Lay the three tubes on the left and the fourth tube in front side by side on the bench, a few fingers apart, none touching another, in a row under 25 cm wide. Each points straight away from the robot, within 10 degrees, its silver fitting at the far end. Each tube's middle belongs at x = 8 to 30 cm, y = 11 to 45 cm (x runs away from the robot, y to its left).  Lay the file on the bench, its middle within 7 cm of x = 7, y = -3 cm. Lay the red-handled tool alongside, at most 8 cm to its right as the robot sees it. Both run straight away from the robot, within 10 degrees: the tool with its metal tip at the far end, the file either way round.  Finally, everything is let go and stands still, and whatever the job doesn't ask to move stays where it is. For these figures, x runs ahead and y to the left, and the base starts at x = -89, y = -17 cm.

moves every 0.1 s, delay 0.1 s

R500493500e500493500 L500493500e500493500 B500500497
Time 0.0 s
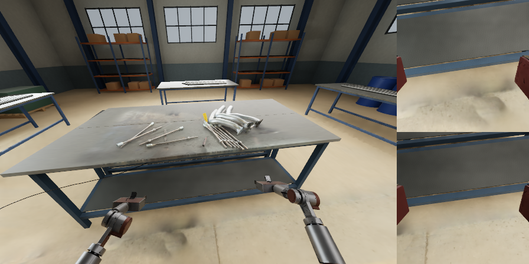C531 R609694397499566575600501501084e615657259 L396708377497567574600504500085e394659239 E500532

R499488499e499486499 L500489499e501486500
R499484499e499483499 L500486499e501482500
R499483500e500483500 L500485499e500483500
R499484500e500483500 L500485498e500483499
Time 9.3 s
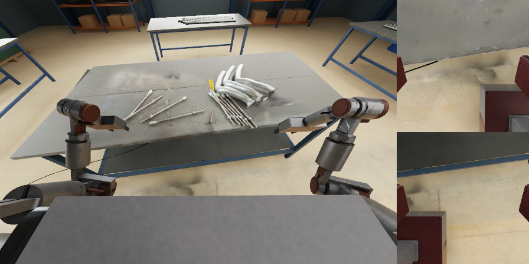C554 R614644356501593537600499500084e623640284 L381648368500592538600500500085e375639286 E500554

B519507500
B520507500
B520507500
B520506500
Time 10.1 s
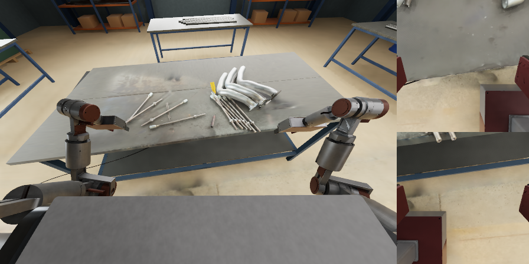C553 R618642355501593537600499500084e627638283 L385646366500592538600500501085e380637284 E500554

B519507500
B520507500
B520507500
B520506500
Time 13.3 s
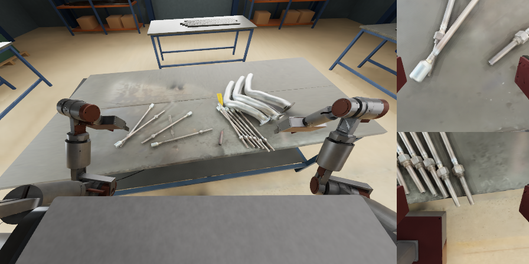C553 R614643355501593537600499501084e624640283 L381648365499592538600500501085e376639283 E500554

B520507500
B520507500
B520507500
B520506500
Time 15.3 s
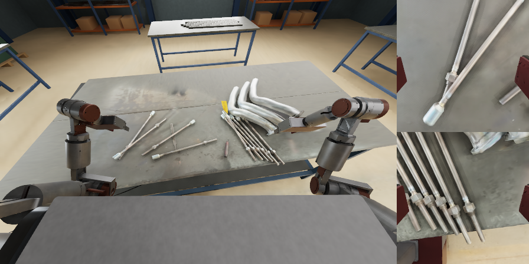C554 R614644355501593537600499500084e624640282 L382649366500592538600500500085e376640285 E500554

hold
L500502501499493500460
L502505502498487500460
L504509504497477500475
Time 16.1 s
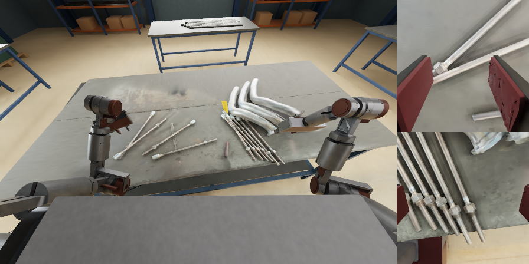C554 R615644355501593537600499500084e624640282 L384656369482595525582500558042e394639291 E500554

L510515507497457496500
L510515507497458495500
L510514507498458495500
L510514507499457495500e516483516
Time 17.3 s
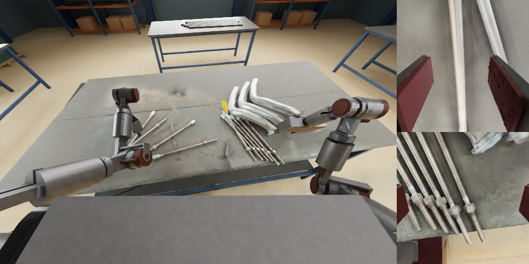C554 R615644355501593537600499500084e624640282 L394675376495600494420499561042e419624306 E500554

hold
hold
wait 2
L502508499
L504517498500502500500
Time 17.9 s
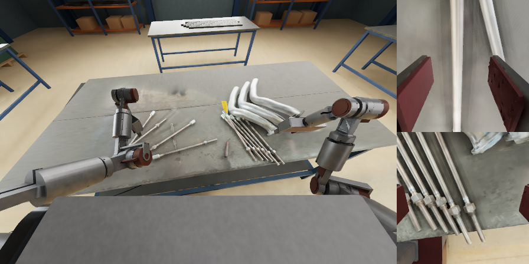C554 R615644355501593537600499500084e624640282 L394676377495600495420499560042e419624306 E500554

L502524498
L501528499e485513491
L501523499e482512492
L498516498
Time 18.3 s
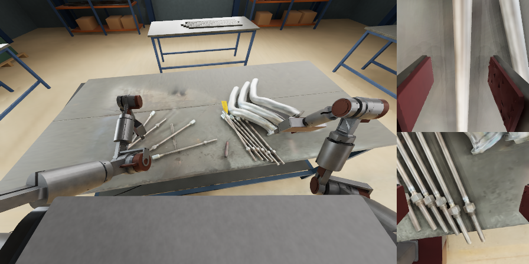C554 R615644355501593537600499500084e624640282 L395686376495600495421499561042e417628303 E500554

L499507499
hold
hold
hold
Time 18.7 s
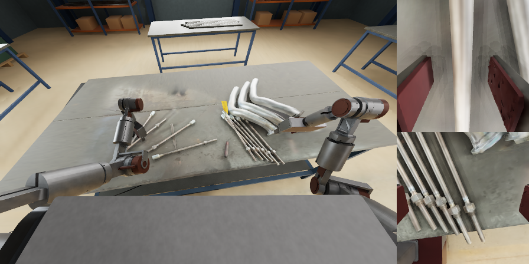C554 R615644355501593537600499500084e624640282 L395689376495600495421499561042e414630302 E500554

L500501500
L500502500
L500502500
L500502500e488504498
L500502500e485504498
L498502499
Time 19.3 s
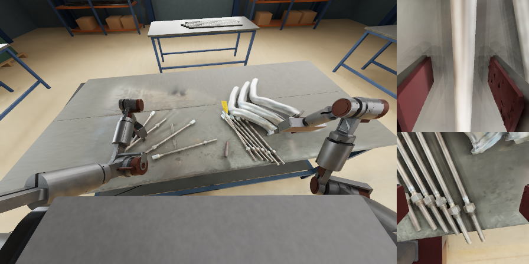C554 R615644355501593537600499500084e624640282 L395690376495600495421499561042e412630301 E500554

L499501499
L500502500
L500502500e490502499
L500502500e488502499
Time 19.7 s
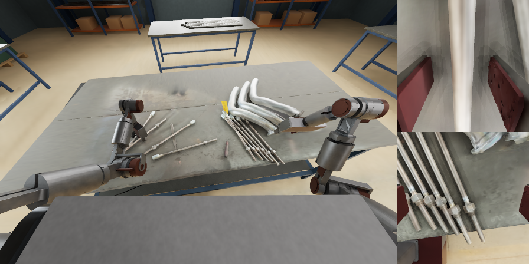C554 R615644355501593537600499500084e624640282 L395691376496600495421499561042e410631301 E500554

L499503500
hold
L500501500
L500501500
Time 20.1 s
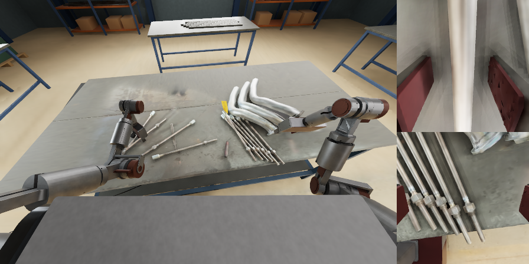C554 R615644355501593537600499500084e624640282 L395692376495600495421499561042e408632301 E500554

L499502500
L499502500e492501499
L500500500
L500500500
L500499500
L500498500
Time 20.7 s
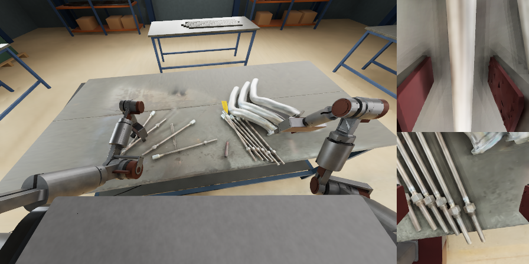C554 R615644355501593537600499500084e624640282 L395692376495600495421499562042e406632301 E500554

hold
L500493500500500500460
L500486499500500500460
L500491500500500500479
L500498501500500500488
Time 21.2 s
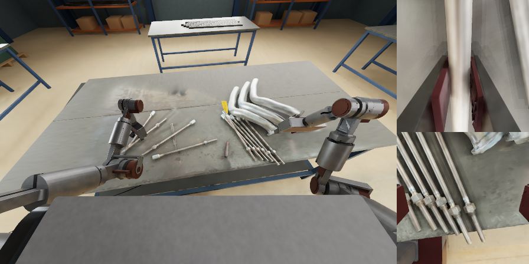C554 R615644355501593537600499500084e624640282 L395689376495600495421499561013e406631301 E500554

L500492500500500500488
L500485500500500500488
L500474501500503500490
L500465500500507500490
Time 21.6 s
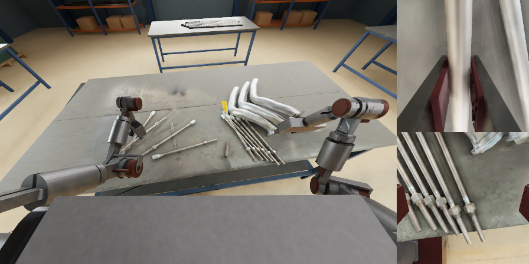C554 R615644355501593537600499500084e624640282 L395684376495600495421500562013e406631302 E500554

L501471500501520500490
L502481499501532499490e479502499
L501491498501535499490e475504496
L500499497501537500490
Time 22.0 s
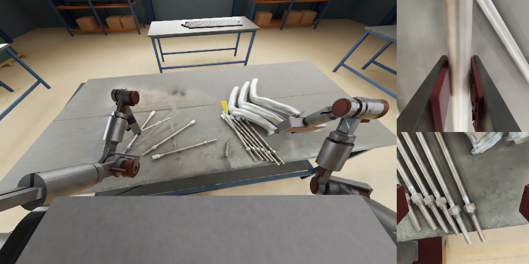C554 R615644355501593537600499500084e624640282 L396673376495600498455499589013e400630303 E500554

L501501497500537499490
L502500497500536499490
L502500497500537499490
L502500497500537499490
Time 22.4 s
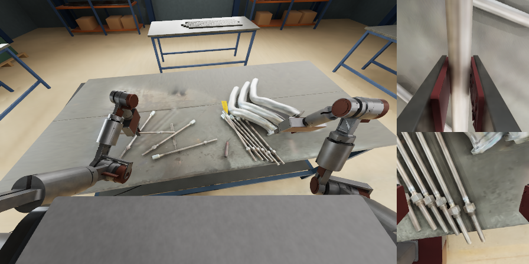C554 R615644355501593537600499500084e624640282 L398673374496600501513500599013e390631301 E500554

L501500498500536499490
L501500498500537500490
L501500498500537500490
L501500497499537499490e483495500
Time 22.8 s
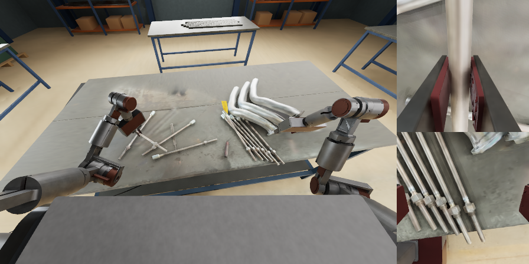C554 R615644355501593537600499500084e624640282 L399673374498600502560500580013e382630300 E500554

L501500497499537499490e484494501
L502500498499536500490
L502501498499536500490
L502502498500537500490
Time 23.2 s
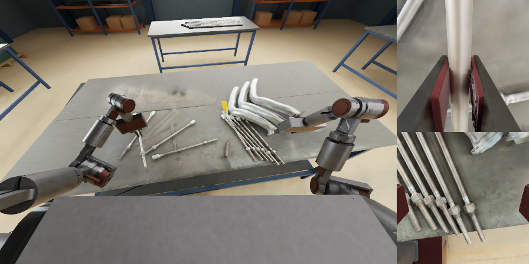C554 R615644355501593537600499500084e624640282 L400674372499600501594500533013e374628300 E500554

L500517498500528500490
L500531499499520500490
L500529498499511500490
L500523499
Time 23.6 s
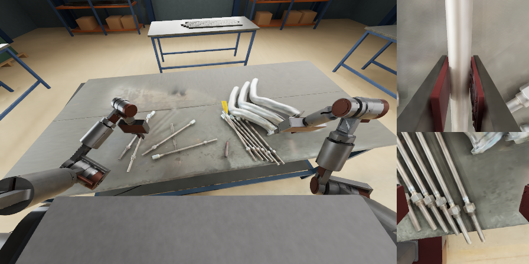C554 R615644355501593537600499500084e624640282 L401683372500600500600500493013e369626299 E500554

L500512500
L500503500
hold
hold
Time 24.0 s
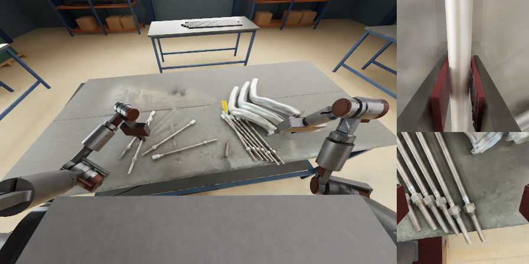C554 R615644355501593537600499500084e624640282 L400687371500600500600500493013e369628298 E500554

L501504499
L502509498
L503510498
L503509498
L502505499
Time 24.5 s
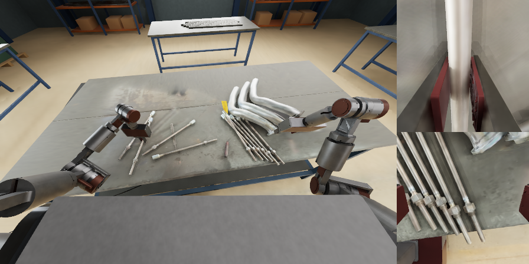C554 R615644355501593537600499500084e624640282 L401690371500600501600500493013e369628297 E500554

hold
hold
hold
L500499500500500500528
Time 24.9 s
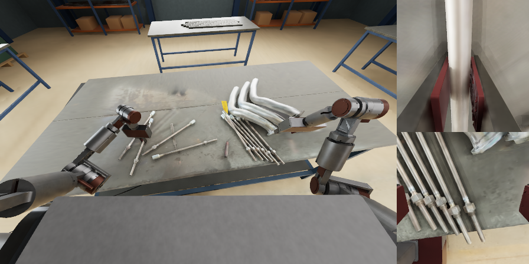C554 R615644355501593537600499500084e624640282 L401691371500600500600500493013e369629297 E500554

L500499500500500500528
L500490500500500500515
L500481500
L496469509501502500500
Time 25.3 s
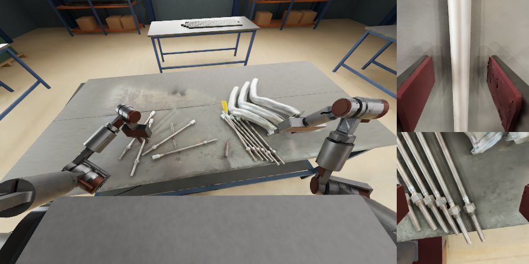C554 R615644355501593537600499500084e624640282 L402688370500600500600500493040e369627299 E500554

L493461517502504500500
L485474536504507500500
L479490551505511499500
L480497550505511499500
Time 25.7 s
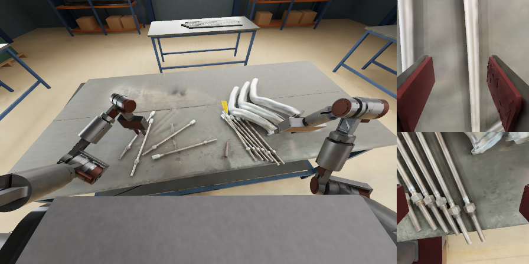C554 R615644355501593537600499500084e624640282 L396678385501600505598500480040e368619306 E500554

L482501546504509499500
L487501533503506499500
L492499523503504499500
L496499511
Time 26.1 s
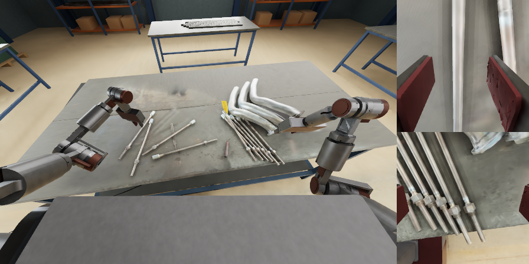C554 R615644355501593537600499500084e624640282 L389678399502600510596501471040e368611313 E500554

L500498502
hold
hold
hold
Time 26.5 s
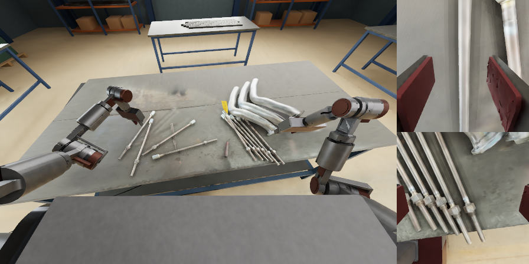C554 R615644355501593537600499500084e624640282 L389678401503599511595501470040e368610313 E500554

L500508500
L501517500
L501522500
L501525500
L501520499
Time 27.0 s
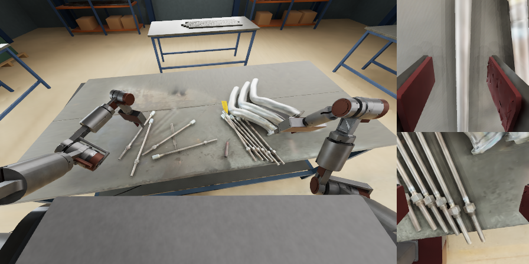C554 R615644355501593537600499500084e624640282 L390687401503599511595500470040e370612313 E500554

L501514499
L501507500
hold
hold
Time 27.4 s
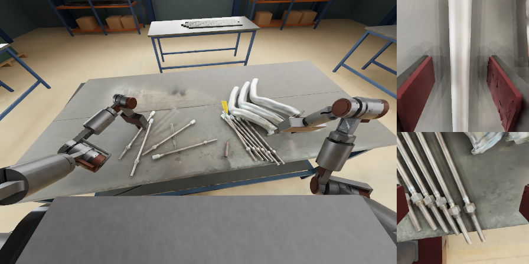C554 R615644355501593537600499500084e624640282 L390691401503599510595500470040e371613313 E500554

hold
L500499500500501500460
L499499500500501500460
L500500500500500500481
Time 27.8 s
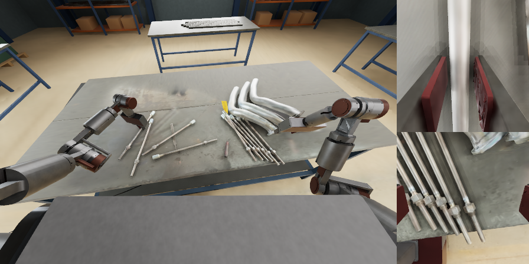C554 R615644355501593537600499500084e624640282 L390691401503599510595500469013e371613313 E500554

L500500500500500500488
L500499500499500500488
L500499500500500500488
L500493500
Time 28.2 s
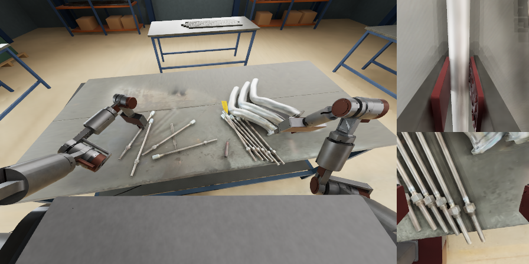C554 R615644355501593537600499500084e624640282 L390691401503599510595500469013e371613313 E500554

L500488500
L499479495499498500490
L498470491500497500490
L496478474500491501490
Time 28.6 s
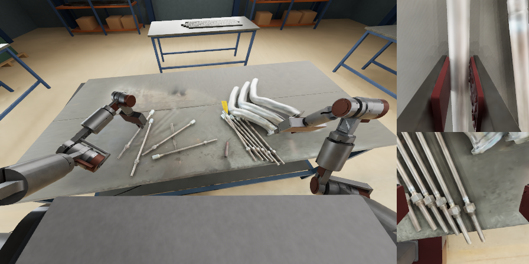C554 R615644355501593537600499500084e624640282 L390684399503599510596500471013e369614311 E500554

L495488457500485500490
L494503455499486500490
L493513460499488500490
L496517475499493500490
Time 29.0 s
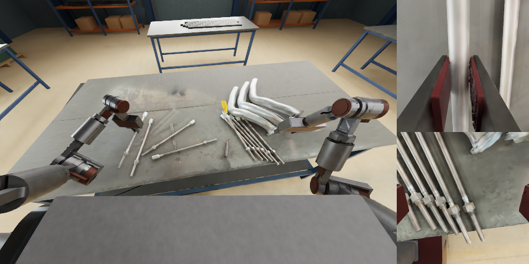C554 R615644355501593537600499500084e624640282 L389681381501599511600499493013e362622300 E500554

L498518490
L500509497
L500502499
hold
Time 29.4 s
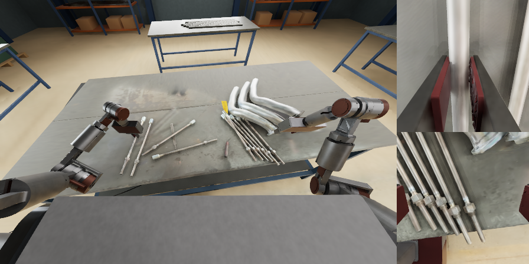C554 R615644355501593537600499500084e624640282 L388686378501600510600500494013e361626295 E500554

hold
L500504500
L500509500
L500510500
L500509500
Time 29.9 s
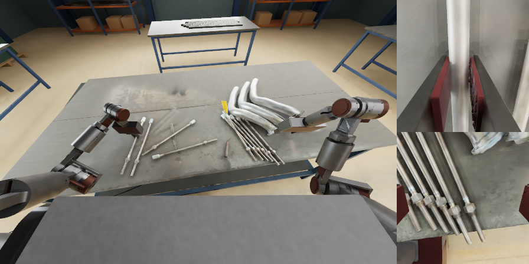C554 R615644355501593537600499500084e624640282 L387688379501599510600500495013e361626295 E500554

L500505500
hold
hold
hold
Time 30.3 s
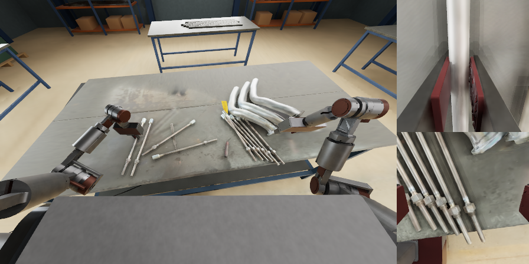C554 R615644355501593537600499500084e624640282 L387690378501600510600500495013e361627294 E500554

L500499500500499500522
L500499500500499500522
L500489500500500500511
L500480500
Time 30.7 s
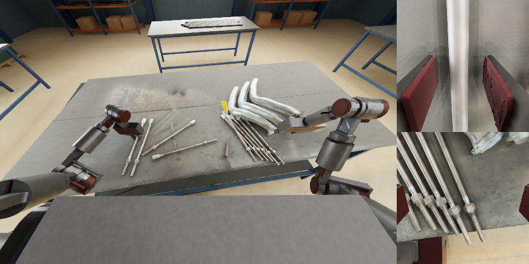C554 R615644355501593537600499500084e624640282 L387689378500600510600500495034e361626295 E500554

L511470501500504500500
L521462500499508500500
L538476500499515501500
L552491501498521501500
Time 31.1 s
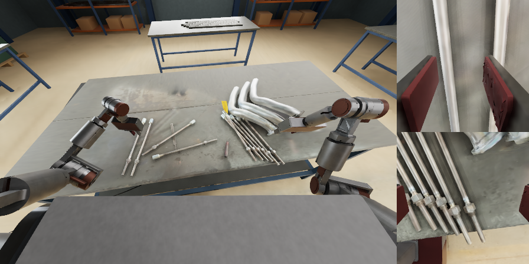C554 R614644355501593537600499500084e624640282 L396676378501600509598501482034e364623300 E500554

L557498500497522500500
L557500501498522500500
L557502500498522501500
L557501500498522502500
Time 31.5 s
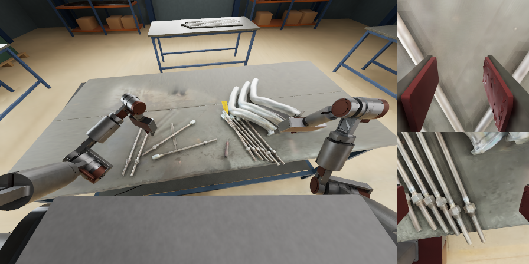C554 R615644355501593537600499500084e624640282 L418677378502600505588501452034e375621308 E500554

L552501500498521502500
L547500501498519501500
L535500500499513501500
L524499500499508501500e521497505
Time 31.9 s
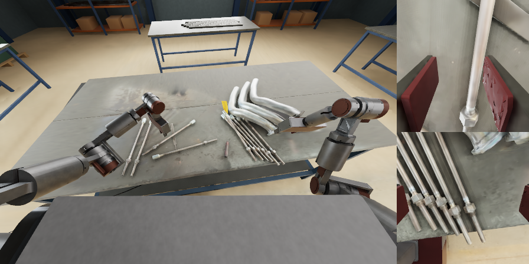C554 R615644354501593537600499500084e624640282 L439678378500600501570501428034e388617315 E500554

L512500500499504500500
L503499500
hold
hold
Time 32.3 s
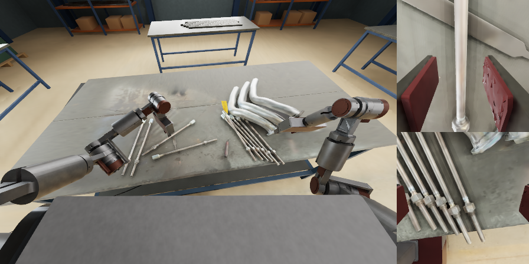C554 R615644355501593537600499500084e624640282 L445678378500600500565500424034e393617316 E500554

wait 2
L497508499
L495516497500501500500
L496522497
L497526498
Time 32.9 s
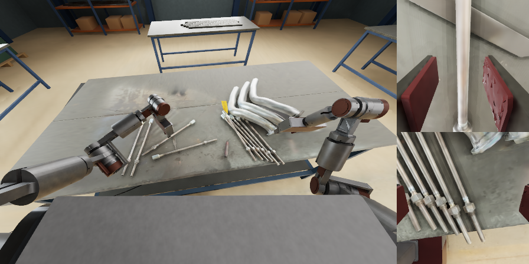C554 R615644355501593537600499500084e624640282 L443682377501600500565500424034e392618315 E500554

L499521499
L500515499
L500507500
hold
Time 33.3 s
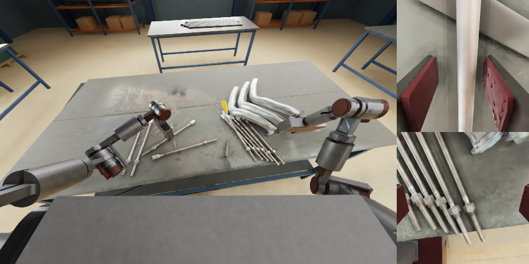C554 R615644355501593537600499500084e624640282 L442691377500600500565500424034e392620313 E500554

hold
hold
L500500500500500500466
L500500500500500500466
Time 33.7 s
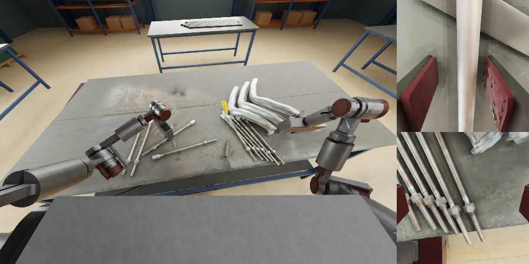C554 R615644355501593537600499500084e624640282 L442691377500600500565500424014e392620313 E500554

L500499500500500500486
L500499500500500500488
L500500500501500500488
L500500500500500500488
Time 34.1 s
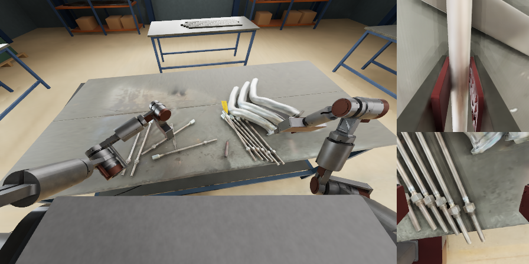C554 R615644355501593537600499500084e624640282 L442691377500600501565500424013e392620313 E500554

L500493500
L500485500
L499472500501499500490
L498462499
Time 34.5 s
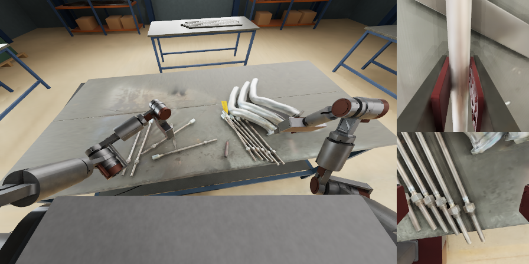C554 R615644355501593537600499500084e624640282 L442685377500600500565500424013e391620313 E500554

L485466493500488500490
L473473487500476500490
L467487483500473500490
L465498482500472500490
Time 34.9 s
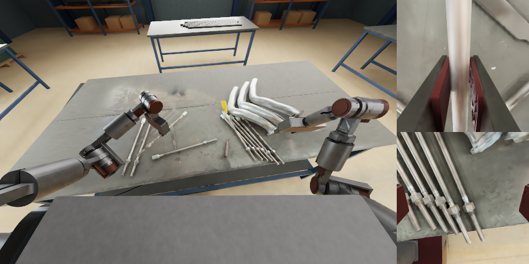C554 R615644355501593537600499500084e624640282 L433673372500600500585500447013e385621310 E500554

L464502481500471500490
L464503480500471500490
L471517483500477500490
L478530488500482501490e497521473
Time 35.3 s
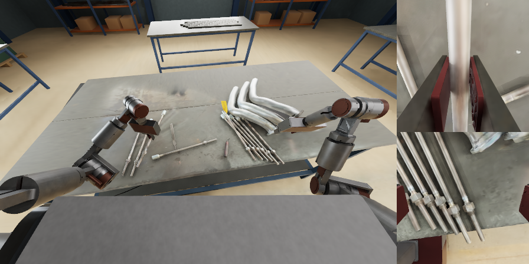C554 R615644355501593537600499500084e624640282 L420675365501600501599499483013e379628302 E500554

L488529493500491501490e501515481
L496523497
L499512499
L500502500
